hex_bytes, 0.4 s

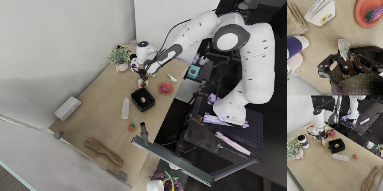R -6 799 659, -1 100 0, 47 0 -88, 34. Camera 887, 0 85 53, 100 0 0

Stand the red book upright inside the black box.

7FF7FF7D47F27F7802FF7
